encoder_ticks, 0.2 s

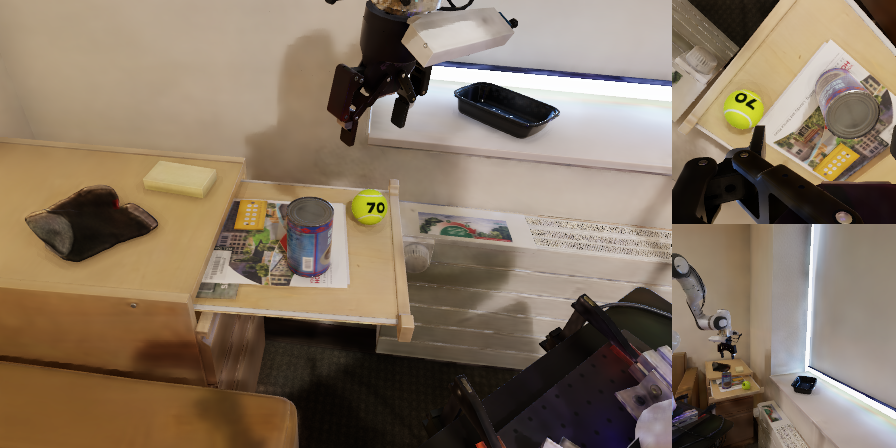R joints 6 -1 1 -145 0 149 0, 480 56 172, 9 1 -100, -9 100 0, 86. Camera 74 410 458, 61 -46 -64, -55 -83 7
2113,2038,2059,402,2045,3746,2049,86

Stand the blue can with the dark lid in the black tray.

2135,2109,2076,399,2038,3852,2078,86
